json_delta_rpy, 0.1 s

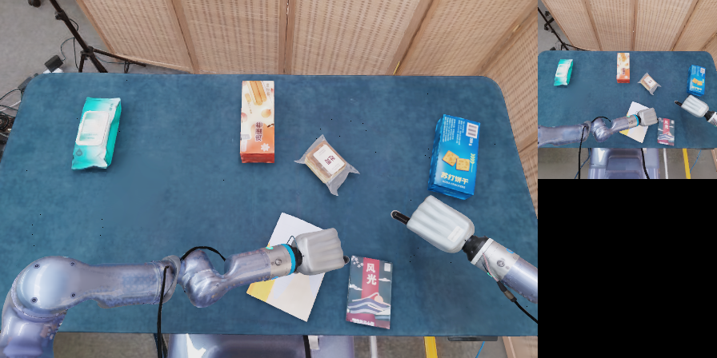R 426 -346 85, 9 19 -98, 45 87 21, 59, tips -30 83 127, -46 133 146, -40 75 88, -58 70 83, -71 71 70. L 337 -129 58, -15 -3 -99, 23 -97 -1, 78, tips 5 79 134, 18 147 147, 25 77 92, 37 78 76, 51 81 62. Camera 221 -24 843, 37 0 -93, 2 -100 0

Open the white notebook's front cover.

{"right": {"grip": 0.60}, "left": {"position": {"x": 2.0, "y": 4.4, "z": -0.5}, "rotation": {"roll": 0.1, "pitch": 0.3, "yaw": 0.9}, "grip": 0.68}}
